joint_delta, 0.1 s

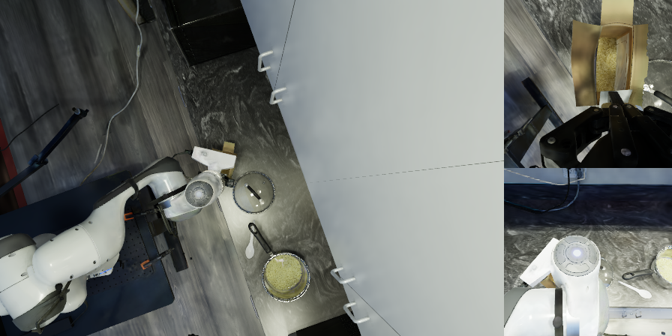R joints 8 6 1 -125 9 138 126, 571 106 159, 11 15 -98, 82 -57 1, 0. Camera 662 19 1404, 2 6 -100, 93 -36 0

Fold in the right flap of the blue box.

R514552501555449466553499
